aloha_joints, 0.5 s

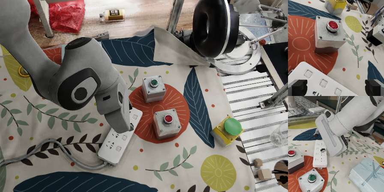R joints 57 41 -51 -135 -20 179 88, 560 13 117, 38 -42 -82, -17 -91 39, 76. Camera 478 -265 822, 18 43 -89, 97 -23 8
[0.996, 0.719, -0.892, -2.355, -0.347, 3.126, 1.539, 0.98]

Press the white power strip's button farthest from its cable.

[0.988, 0.753, -0.881, -2.351, -0.336, 3.153, 1.551, 1.00]
